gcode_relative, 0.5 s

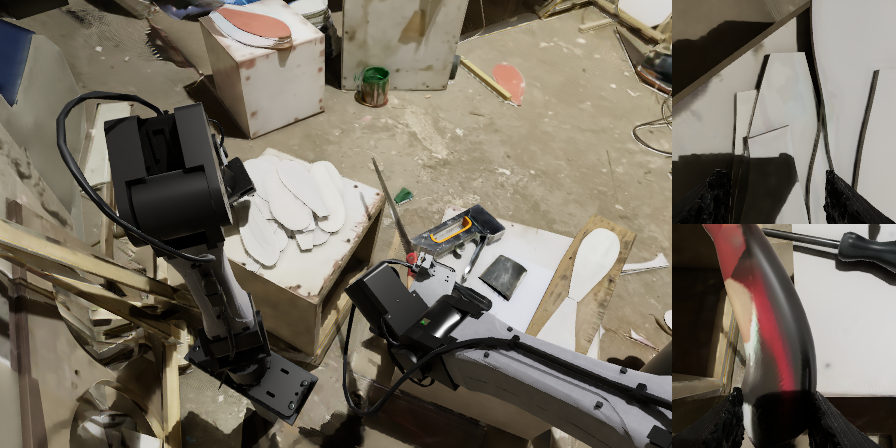R 182 38 64, 57 14 -81, 9 -99 -11, 32. L 269 444 24, 42 6 -90, 76 -56 32, 48. Camera -124 4 704, 51 28 -81, 48 -87 0

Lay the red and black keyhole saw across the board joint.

T1 G91 G1 X-0.1 Y-0.4 Z0.7 A-0.1 B-0.1 C-0.1 S0.0
T2 G91 G1 X-3.9 Y-38.4 Z90.8 A-0.4 B3.2 C-3.0 S48.4
